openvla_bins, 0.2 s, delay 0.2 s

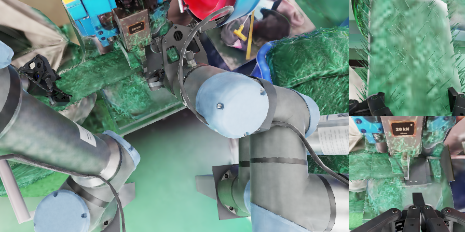R -20 -114 544, -30 -34 89, 90 -41 15, 0. L -369 -96 802, 38 -1 92, 49 85 -20, 69. Camera 791, 5 -25 -97

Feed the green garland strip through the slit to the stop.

128 128 128 128 128 128 1 129 127 127 128 128 128 81
